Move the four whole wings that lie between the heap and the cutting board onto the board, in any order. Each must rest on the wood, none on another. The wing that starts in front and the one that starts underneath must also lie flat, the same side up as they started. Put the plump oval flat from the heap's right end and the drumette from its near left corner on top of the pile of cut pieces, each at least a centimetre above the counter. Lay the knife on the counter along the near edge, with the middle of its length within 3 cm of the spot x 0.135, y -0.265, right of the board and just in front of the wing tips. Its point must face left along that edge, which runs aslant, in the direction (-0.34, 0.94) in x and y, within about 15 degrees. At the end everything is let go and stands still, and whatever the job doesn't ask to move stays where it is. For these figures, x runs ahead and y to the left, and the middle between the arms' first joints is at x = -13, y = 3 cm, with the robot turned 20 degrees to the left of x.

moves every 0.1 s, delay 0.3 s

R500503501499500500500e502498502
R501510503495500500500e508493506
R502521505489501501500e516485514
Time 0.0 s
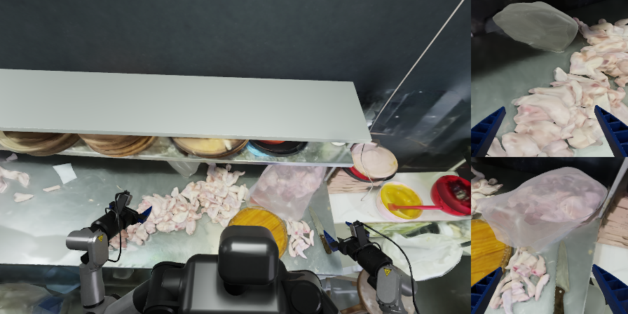C557 R612765336471556578594500535102e608731221 L406770364532560573591500460102e395762259

R502531507485501501500e523478521
R502539507481501500500e527474529
R503546505478502498500e529471537
R503549503478502496500e527470543
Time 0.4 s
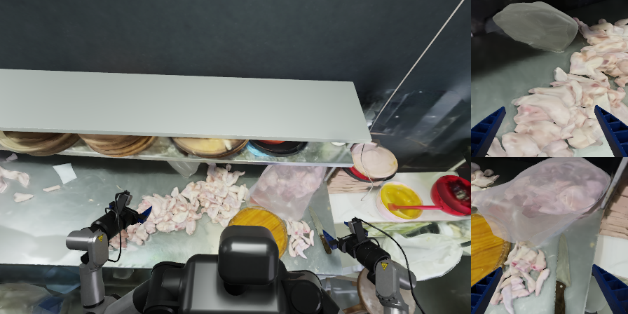C557 R613768337472561574594503534102e611728224 L406770364532560573591500460102e395762259

R503551500477501495500e525471549
R504551497477501493500e521474554
R506548495480501491500e516478554
R505544493482501491500e511482552
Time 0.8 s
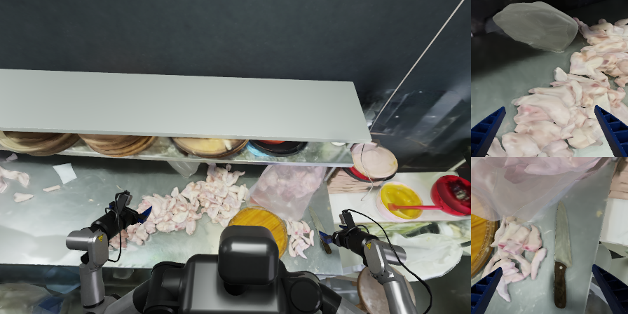C557 R615788340477583551596510527102e622716241 L406770364532560573591500460102e395762259

R505539492485500492500e507487549
R505531493488499493500e503491541
R504524493491500494500e501494531
R502514496495500496500e500497520
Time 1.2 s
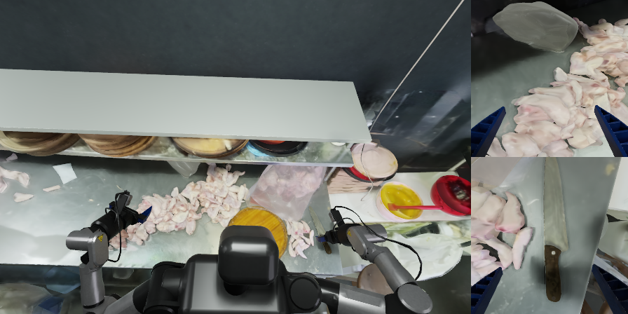C557 R617806339489596528597505522102e628708261 L406770364532560573591500460102e395762259

R501506497497499498500e500499508
R501502499
hold
hold
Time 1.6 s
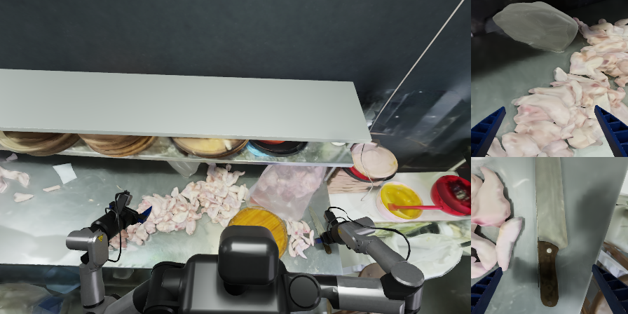C557 R619814337496598517597500523102e629705273 L406770364532560573591500460102e395762259

hold
R500503500500500500460
R500505500500500500460
R500506500500500500460
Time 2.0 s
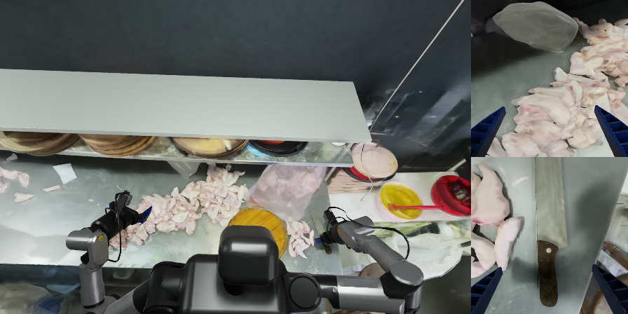C557 R619815337496599517597500523102e629705273 L406770364532560573591500460102e395762259

R500507499500501500479
R500506499500501500491
R500505499
R500505499
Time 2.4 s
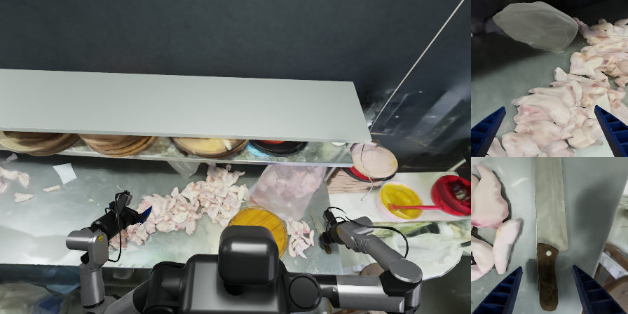C557 R619816337496598517597499523053e629705275 L406770364532560573591500460102e395762259

R500505499
R500505499
R500504499
R500504499
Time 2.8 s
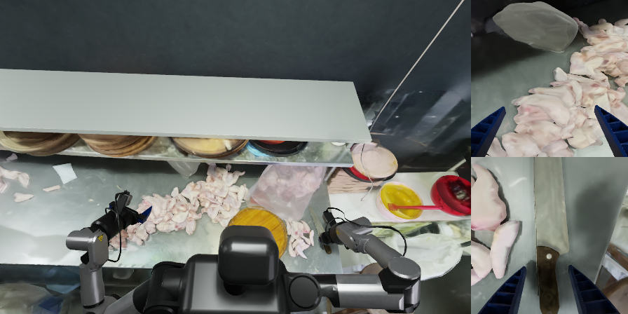C557 R618818337497598518597499522048e629705276 L406770364532560573591500460102e395762259

R500505499
R500505499
R500504499
R500504499
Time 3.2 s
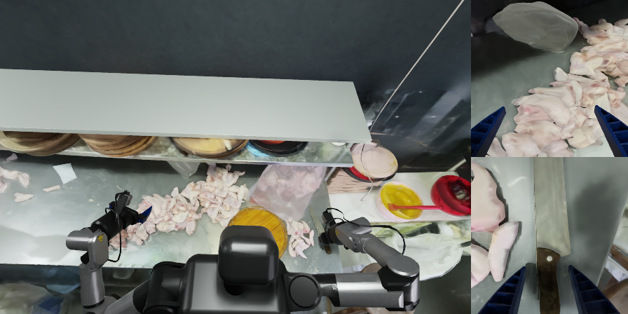C557 R618819338497598518597499522048e629705277 L406770364532560573591500460102e395762259

R500504499
R500503499
R500502499
hold
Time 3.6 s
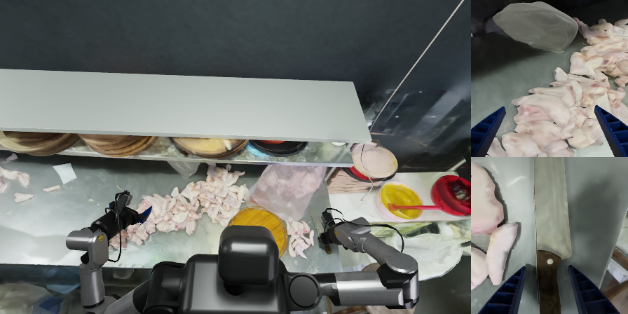C557 R618821338497598518597499522048e629705279 L406770364532560573591500460102e395762259

hold
hold
R500501499500500500460
R500500499500500500460
R500500499500500500466
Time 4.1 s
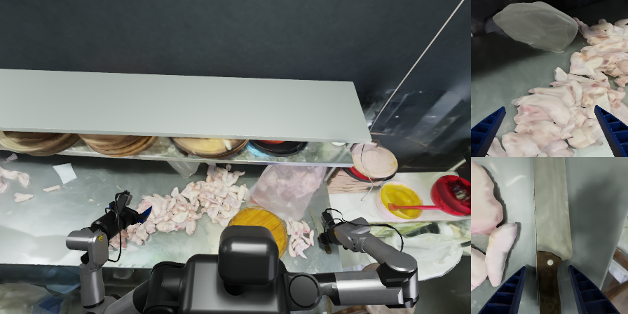C557 R618821338497598517597499522048e629705279 L406770364532560573591500460102e395762259

R500500500500500501474
R500500500500500500474
R501500500500501500474
R499493499
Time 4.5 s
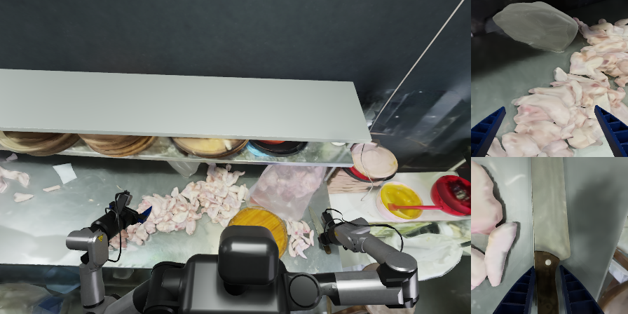C557 R618821338496598517597500523027e629705279 L406770364532560573591500460102e395762259

R500486499
R498473496
R495463490
R494459488
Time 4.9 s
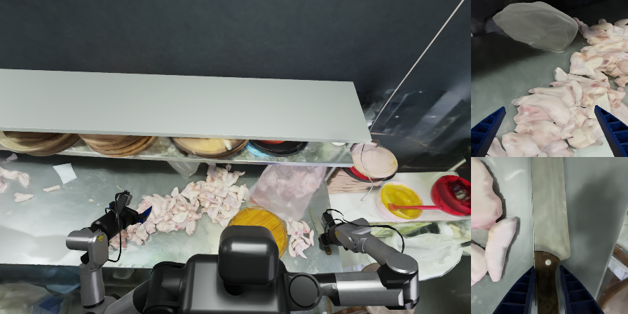C557 R618820336496599516598500522027e629705277 L406770364532560573591500460102e395762259

R495459489
R495459488
R495459487
R497474494
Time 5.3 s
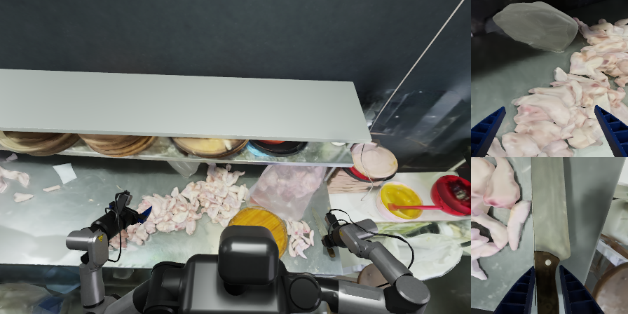C557 R617807330496599516598500522027e628707263 L406770364532560573591500460102e395762259

R500490501
R500498502
R500499502
R500499502
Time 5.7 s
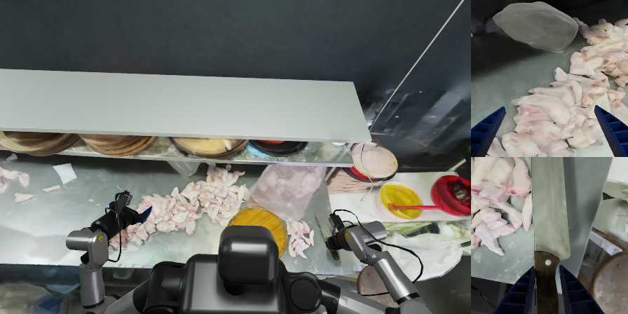C557 R616795326496599517598500522027e627709253 L406770364532560573591500460102e395762259

R500499502
R500499502
hold
R500500501500499500490e500500501
R500501499500497500490e500500501
R500503497499494499490e500500500
R500506495499491499490e500501499
R500508493499488500490e500502498
R500509492499486500490e500502497
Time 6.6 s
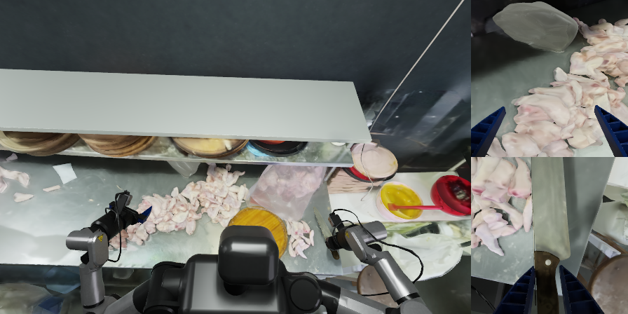C557 R616795326496598517597500525027e627709253 L406770364532560573591500460102e395762259

R501510491499485499490e500502498
R501511490499483499490e500502498
R500512488498481500490e500503497
R500513487498480500490e500503497
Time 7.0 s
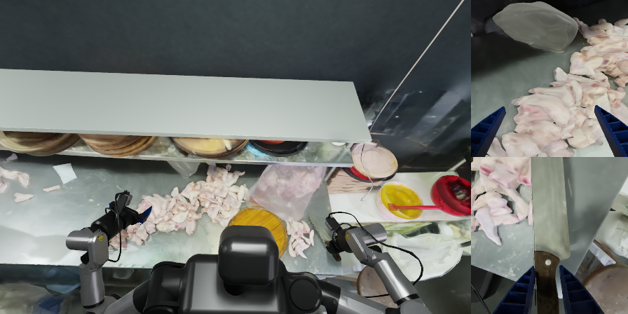C557 R616798324494599515590499543027e627710252 L406770364532560573591500460102e395762259

R500513487499480500490e499503497
R500514487499479500490e499503496
R500514486499479500490e499503497
R499513486499479501490e499503497
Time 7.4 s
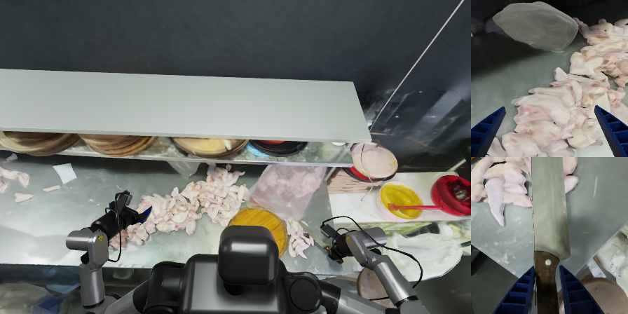C557 R616802320491599512573499568027e626711251 L406770364532560573591500460102e395762259

R499513486499479501490e499503497
R499513486499481501490e499503497
R499512488500481501490e499502496
R498511488500482501490e499502496
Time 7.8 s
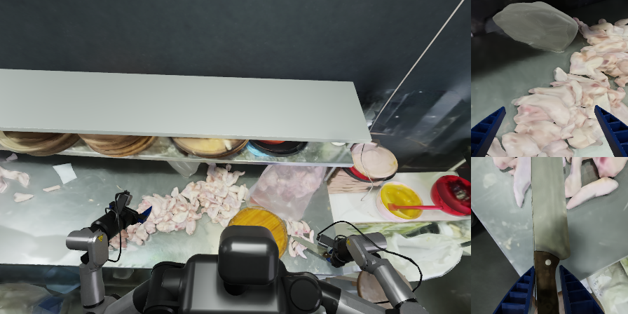C557 R616807315488599507547499588027e626712250 L406770364532560573591500460102e395762259

R498510488500484501490e499502496
R498509489500486502490e499502497
R499507491500488501490e499502497
R499506492500491501490e499501498
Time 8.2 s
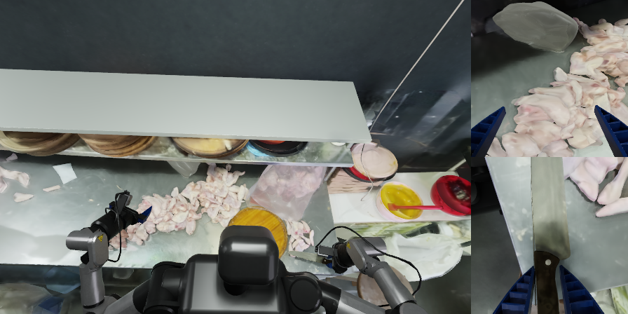C557 R615811310485599504521500598027e626713249 L406770364532560573591500460102e395762259

R498505494500493501490e499501498
R499504495500496501490e500501499
R500502497e500500499
hold
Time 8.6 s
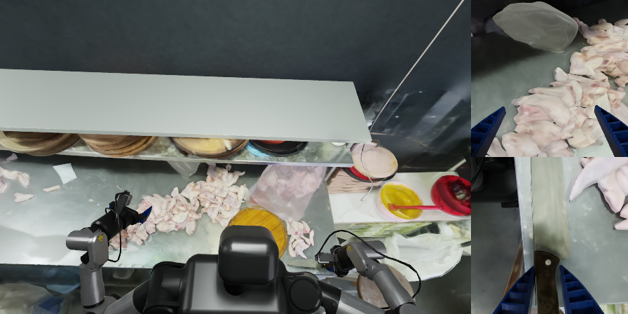C557 R615814308483599502505499600027e626713248 L406770364532560573591500460102e395762259

R500501498
hold
hold
hold
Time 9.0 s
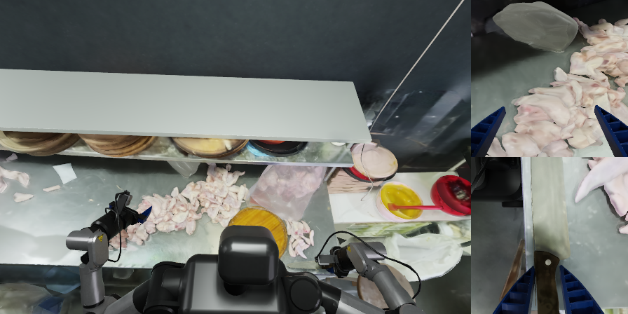C557 R614815307482598501501499600027e626714248 L406770364532560573591500460102e395762259

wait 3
R500507500e502500504
R500519500e504501510
R500522499e505502512
R499512499e503501507
R500503500
hold
hold
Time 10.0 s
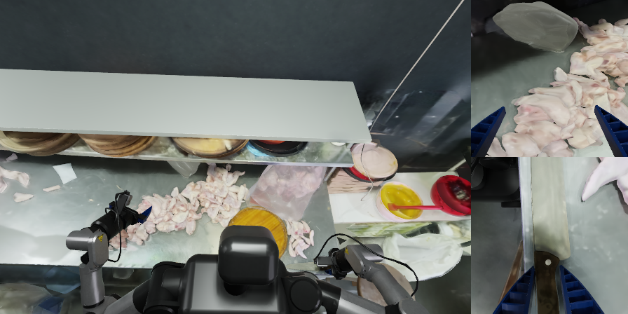C557 R614821306482598501502499600027e627714250 L406770364532560573591500460102e395762259

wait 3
R500499501500500500520
R500499501500500500520
R500498501500500500516
R500497500
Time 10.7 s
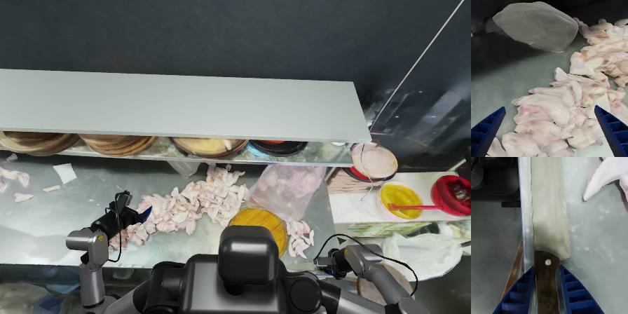C557 R614821306482598501502499600028e627714251 L406770364532560573591500460102e395762259

R501493500
R501489499
R505470499
R509452499
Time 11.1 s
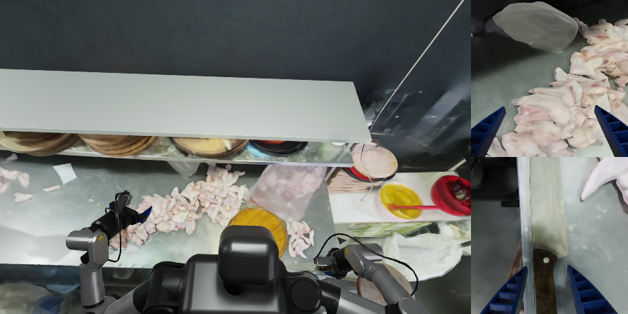C557 R615820307482598501502499600045e627714250 L406770364532560573591500460102e395762259

R508466502
R504489502
hold
R499500498
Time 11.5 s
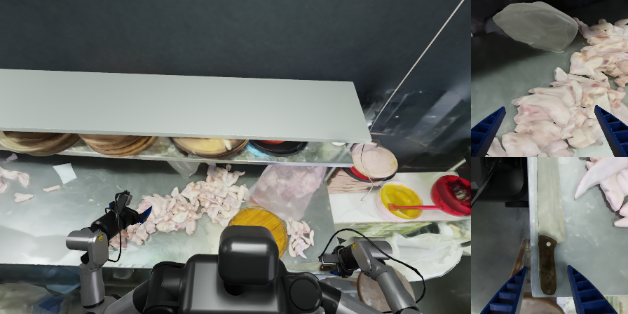C557 R617808306482598501501499600045e625713245 L406770364532560573591500460102e395762259

R499500498
hold
hold
hold
hold
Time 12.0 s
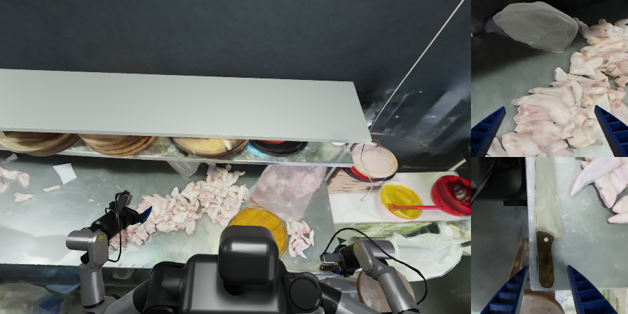C557 R617806307482598501502499600045e624713244 L406770364532560573591500460102e395762259

L502501501e500501501
L506503503499501498500e500502504
L513505507498501495500e501505509
L520508511498502492500e501508514
L528510514497503491500e502510519
L535511517495503489500e503511524
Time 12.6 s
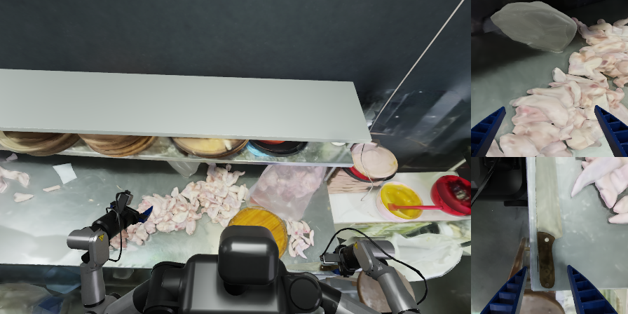C557 R617806306482598501502499600045e624713244 L408771365534560573591498459102e395763260

L542511519494505489500e504512528
L549512519494506488500e506512532
L556512519493507488500e508512534
L562511518491508489500e509510539
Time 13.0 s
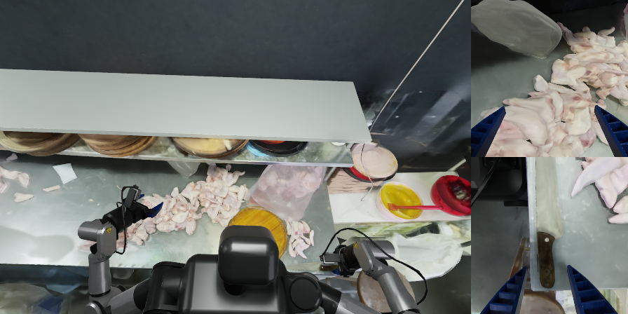C557 R617806306482598501502499600045e624713244 L419775371545558568588483457102e396767268

L568509516490509490500e510507542
L572508512490510492500e512505544
L574507508489511494500e515502545
L575506503489511497500e517498547
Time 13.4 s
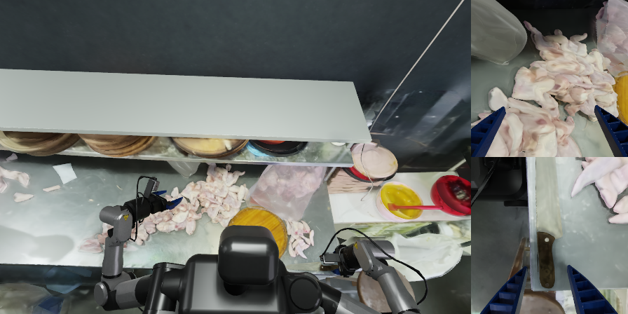C557 R617806306482598501502499600045e624713244 L439780377558557558581466453102e398771280

L574507498489511500500e518494547
L571508494489511502500e520491546
L566510490489511505500e522487546
L560511487490510508500e523483544
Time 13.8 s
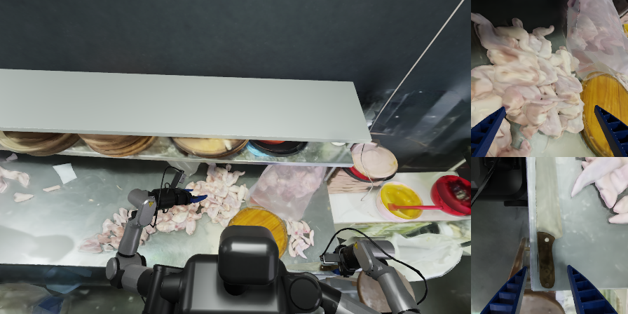C557 R617806306482598501502499600045e624713244 L472783381571560537570449449102e405771301

L553513485492508511500e523480541
L544515485494507513500e523477537
L536517486496506515500e524475534
L527518489497504517500e524473531
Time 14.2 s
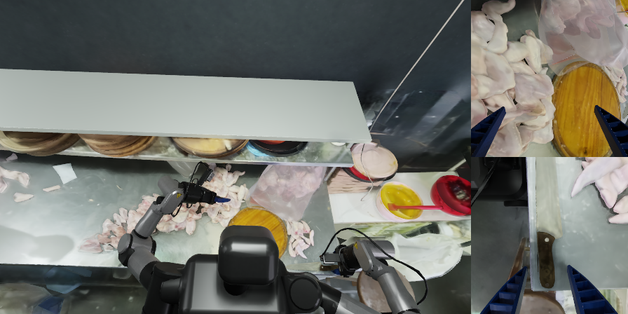C557 R617806306482598501502499600045e624713244 L497788377569570518567446449102e413766318

L519517491499503517500e523472528
L510517496501501517500e521472523
L503516500503499517500e520472520
L498514503504499517500e519473517
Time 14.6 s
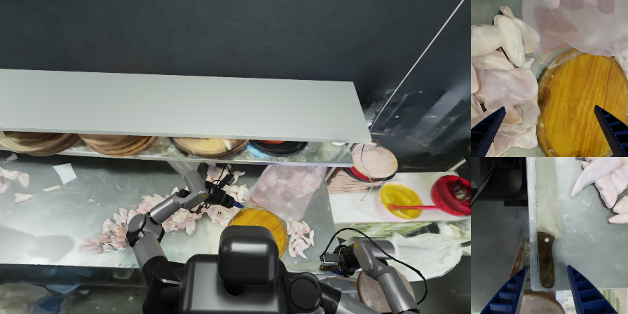C557 R617806306482598501502499600045e624713244 L510795372553584509575458448102e422756332

L495511506505498515500e518474514
L492508509505497514500e516476511
L490506510506497512500e514479509
L490504511506497510500e511482506
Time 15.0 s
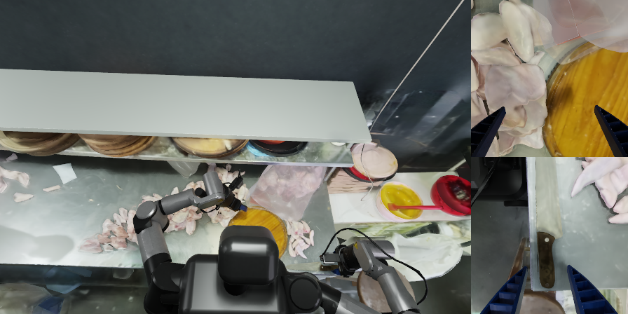C557 R617806306482598501502499600045e624713244 L511802372532594512583478449102e430745339

L491502509504498508500e509485505
L494500508503499506500e507489503
L497500504502499504500e505494502
L499500502e502497501
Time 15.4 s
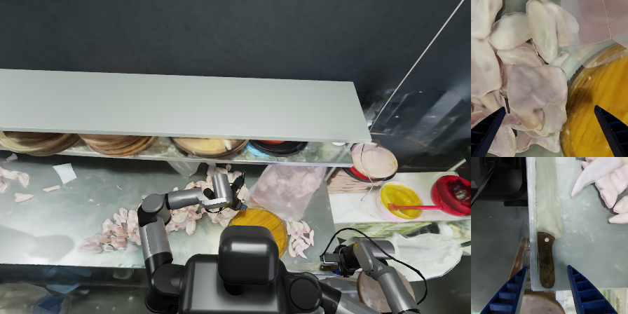C557 R617806306482598501502499600045e624713244 L507804376517597520588495452102e434737343

hold
hold
hold
hold
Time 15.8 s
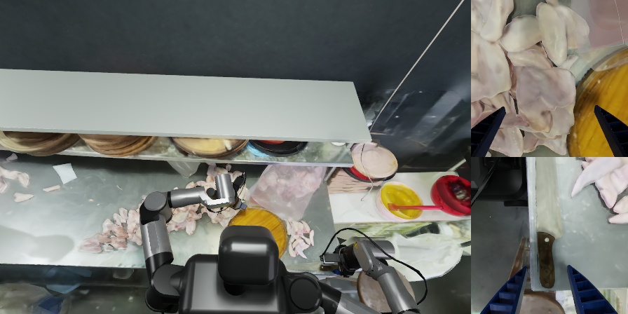C557 R617806306482598501502499600045e624713244 L506804377512597522588500453102e436735344

L500505501
L500508502500499500500
L500510502
L501510501500498500500e501490501
L501510501e502487502
L498506504
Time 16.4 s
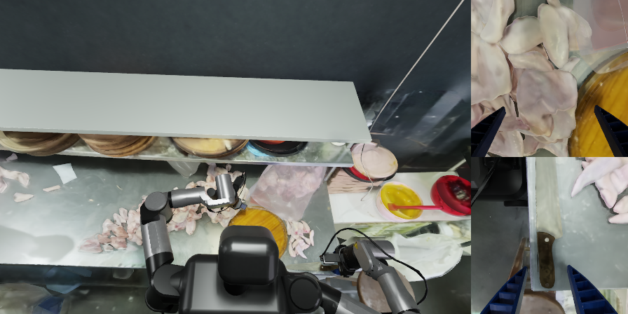C557 R617806306482598501502499600045e624713244 L506805378512597523589500454102e437735344

L498506503
L500505502500499500500
L500506501e501495501
L500506501e501494501
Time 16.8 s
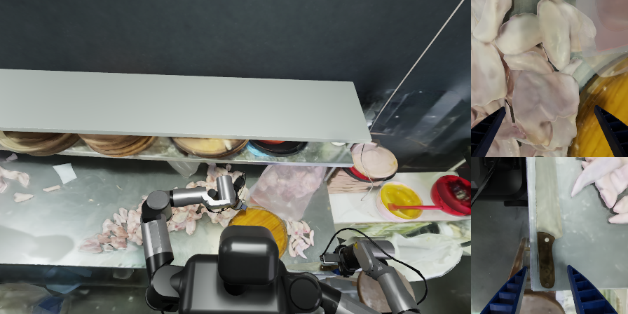C557 R617806306482598501502499600045e624713244 L507809379511597523589500455102e438733344

L499504503500499500500
L499504502
L500505501
L500507500500499500500
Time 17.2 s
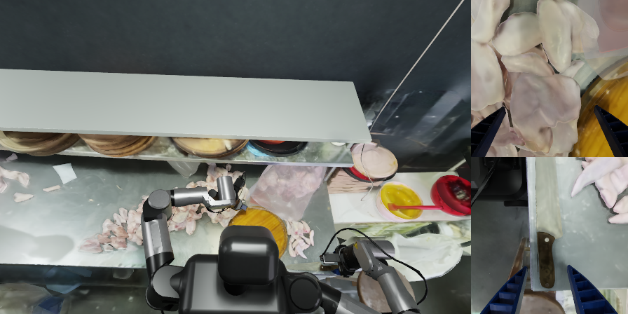C557 R617806306482598501502499600045e624713244 L507811379511597523590500456102e439732344

L500507501
L500506500
L500506501500499500500
L500506500
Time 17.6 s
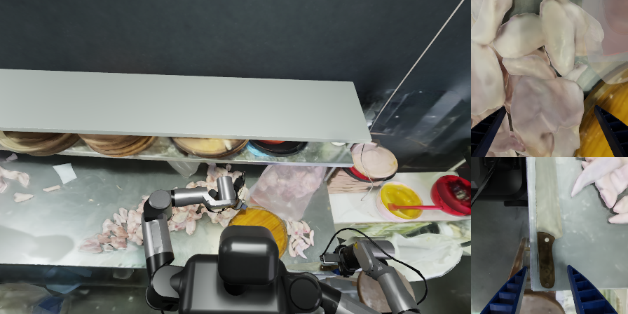C557 R617806306482598501502499600045e624713244 L507813380511597523590500457102e439732344

L500504500e501497500
L500502500e501496500
hold
hold
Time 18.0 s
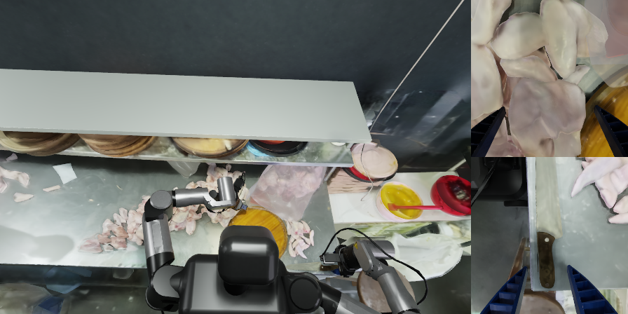C557 R617806306482598501502499600045e624713244 L507814380511597523590500457102e439733344

hold
L499500500500499500460
L499500500500499500460
L500500500500500500460
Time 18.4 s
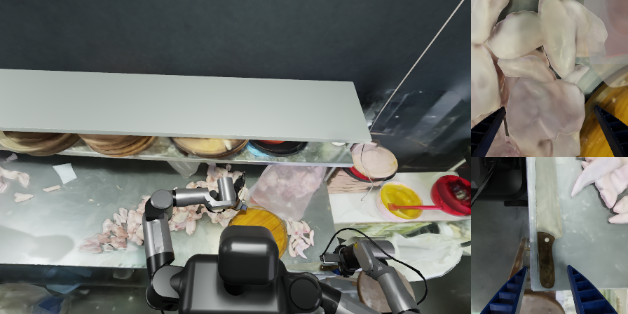C557 R617806306482598501502499600045e624713244 L507815380511597523590500457102e440732344

L500500500500500500460
L500500500500500500460
L500500500500500500460
L504496495
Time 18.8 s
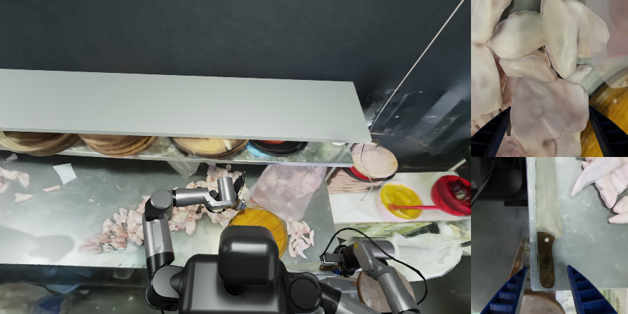C557 R617806306482598501502499600045e624713244 L507815380511597523591500458085e440732344

L507491491
L511486491500504500490
L512483493500507499490
L515469495500509499490
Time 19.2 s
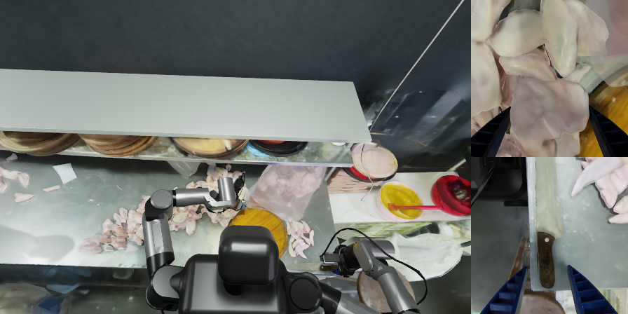C557 R617806306482598501502499600045e624713244 L507814379510597523591500459085e440732345

L516457495501511500490
L512468500502507499490e504477500
L504488501e501487500
hold
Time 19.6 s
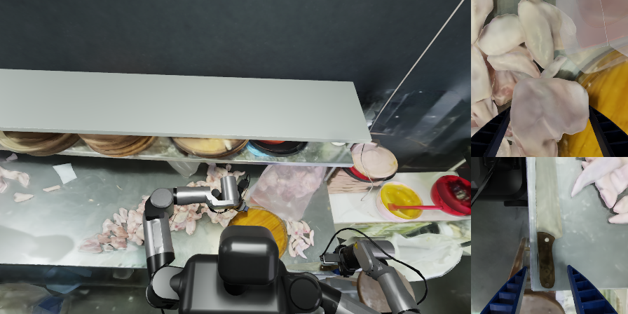C557 R617806306482598501502499600045e624713244 L512805376512597521586500449085e441728345

hold
hold
hold
hold
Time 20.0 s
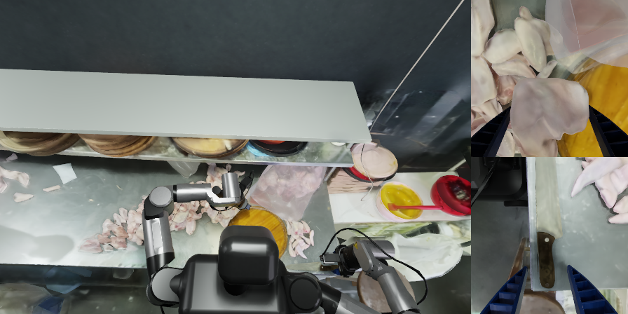C557 R617806306482598501502499600045e624713244 L513800376514597522584500446085e443723345

hold
L506503498501502500490e504503501
L521511493503509500490e513509502
L541521482506517499490e524518503
L557529470508522497490e532526502
L567529457508526495490e537531499
L573524449508528493490e539531495
L574515444507527491490e537528493
